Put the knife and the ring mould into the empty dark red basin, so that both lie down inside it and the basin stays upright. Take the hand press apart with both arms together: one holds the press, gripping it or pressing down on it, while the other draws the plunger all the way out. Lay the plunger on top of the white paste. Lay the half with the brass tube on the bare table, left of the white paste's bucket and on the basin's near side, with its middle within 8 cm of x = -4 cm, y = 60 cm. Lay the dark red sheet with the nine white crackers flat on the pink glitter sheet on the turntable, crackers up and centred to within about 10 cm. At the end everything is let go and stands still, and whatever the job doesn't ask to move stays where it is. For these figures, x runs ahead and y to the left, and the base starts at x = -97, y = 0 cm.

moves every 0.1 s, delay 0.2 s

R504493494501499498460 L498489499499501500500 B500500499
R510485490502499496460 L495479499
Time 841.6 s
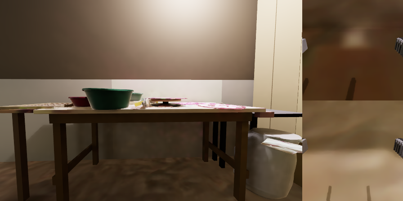C503 R598685386501567574600500499093e602645258 L399701370497569573600502502092e397648242 E500502

R516478484503498494464 L493469499499503501500
R519473479504497492477 L491460499498505502500
R522470475505496490490 L489453499497505502500
R523466473505496490500 L488447499498505501500
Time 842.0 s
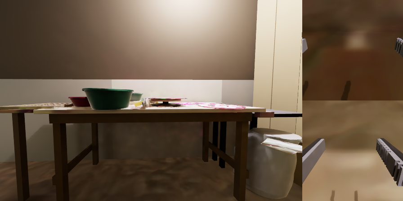C503 R602678380503564577600493503052e606645252 L397691369499570571600502500092e392647244 E500502

R524467471505497490500 L487447499498505501500
R524465471505496489500 L487447498497505502500
R523465471505496489500 L487445499498506502500
R523465473505496489500 L487446499498506502500
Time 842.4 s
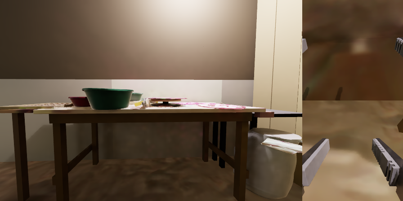C503 R611665368507558581597477508046e617643239 L392669368503574567600502493092e379642253 E500502

R522466473505496489500 L487447499498505502500
R522465473505496490500 L486446499498505501500
R521465474505496490500 L487446499497505501500
R521464474505496489500 L487445499497505502500
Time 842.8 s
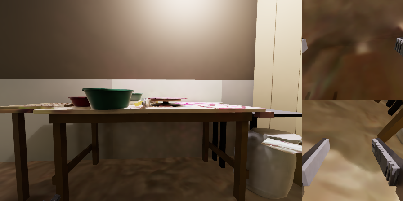C503 R620650356510551586591461512046e629636225 L386647367507576564599503485092e367633267 E500502

R521464473505496489500 L487444499498505502500
R521464473505496489500 L487445499498505502500
R519464474504496489500 L486444500498505501500
R519464474504496489500 L486444499498505501500
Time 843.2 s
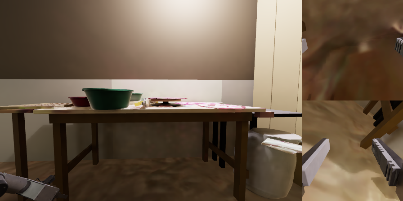C503 R629635344512543590583446515046e640622209 L381623366510580560597504477092e358617282 E500502

R518464474505495489500 L487443499499505502500
R519464473505496489500 L486444499499504502500
R518465474504496490500 L486445499498504501500
R518465474504496490500 L487444498498505501500
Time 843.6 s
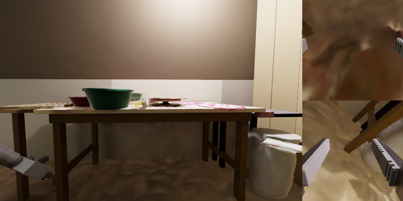C503 R637620332512534593571432516046e645599191 L375600365513582556596504471092e352597293 E500502

R517464474504496490500 L487443498498505501500
R517464474504496489500 L486444498498504502500
R516465475504495489500 L486444498498504501500
R516465475504495489500 L487448497503504500500
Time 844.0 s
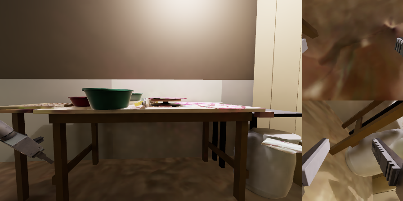C503 R644604321510526596559421515046e641566178 L370577364516585551593504464092e350575298 E500502

R508478485502498493500 L492466499499502501500
R508476486503498493500 L491470498502502500500
R506478491503497496500 L494476499500502500500
R501491497e507490499 L497487501494501501500e500474500
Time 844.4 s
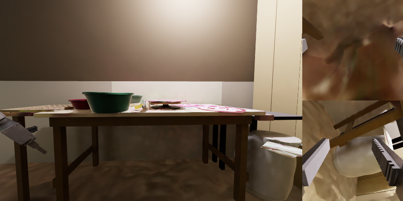C503 R647598314509520598547413514046e633542180 L363565366518585550591505459092e347563303 E500502

R505479490503498495500 L493476499500502501500
R506479491503498495500 L493476499500502501500
R502492498 L497488500496501501500
R505479491503498495500 L494476498501501501500
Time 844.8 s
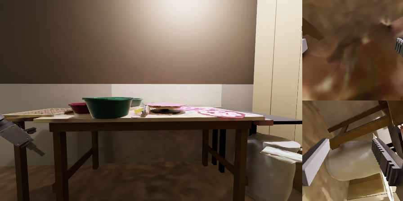C503 R652599311506517598542410513046e637541180 L363564365518586548590505457092e350560301 E500502

R505479491503498495500 L493477499500501501500
R502491497 L497488501496501501500
R506479491503497495500 L494476499501502500500
R505480491503497495500 L493476499500502500500
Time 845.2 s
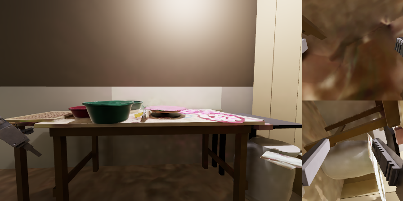C503 R656604306506516599537408512046e638544177 L363566363518587546589505455092e350561299 E500502

R500490498 L496488501496501501500
R505479491502498495500 L493476499501501501500
R506480491503498495500 L493477498500501501500
R501491498 L497488500496501501500
